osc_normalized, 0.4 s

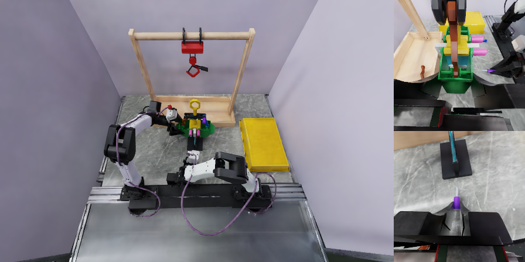R 168 26 38, 88 -15 -46, -19 -98 -5, 16. L 342 76 160, -6 -97 -23, -100 6 0, 70. Camera -184 0 968, 53 -1 -85, -1 -100 0

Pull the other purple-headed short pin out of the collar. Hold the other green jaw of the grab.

[0.003, -0.001, 0.006, 0.005, 0.010, -0.005, 1.00, 0.000, 0.000, 0.000, 0.000, 0.000, 0.000, 0.35]
